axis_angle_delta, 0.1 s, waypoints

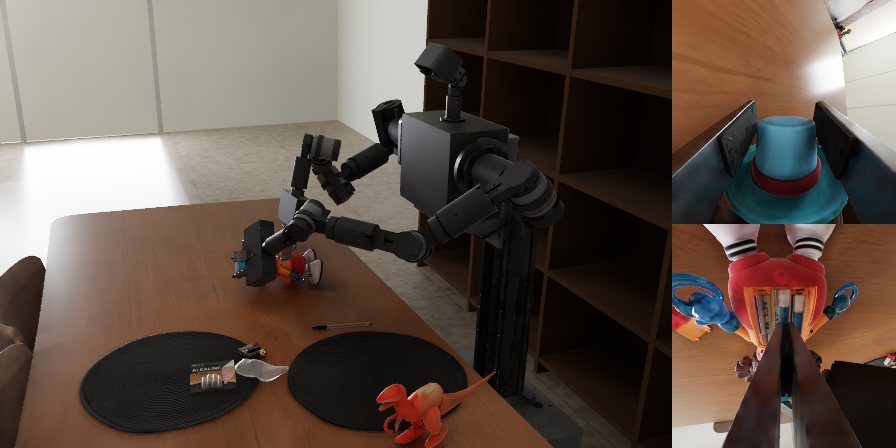R 459 -76 104, 24 10 -96, 2 99 11, 0. L 599 -76 74, 37 -74 -56, -14 -65 75, 45. Camera 946 1679 845, -32 -88 -34, -94 34 0

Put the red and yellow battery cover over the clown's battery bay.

right position: 0.4 -2.7 1.8; rotation: -0.12 -0.17 0.98 5.1; gripper: 4.2
left position: -0.1 -0.1 -0.2; rotation: 0.08 0.99 -0.09 0.3; gripper: 3.8
